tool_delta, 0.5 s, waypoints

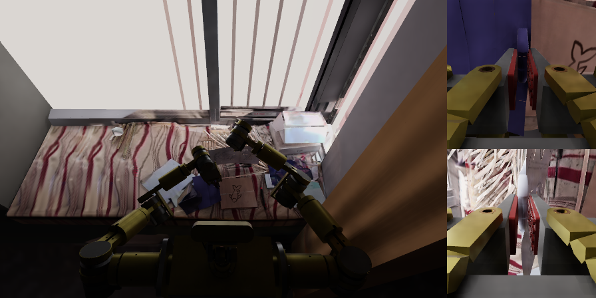R 56 1114 791, -6 92 38, 12 39 -91, 8. L -43 1282 651, 21 98 3, 95 -21 22, 8. Camera 1358, 0 82 57, 100 1 0

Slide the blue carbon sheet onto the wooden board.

R497495503502500500492 L457613538468495520492
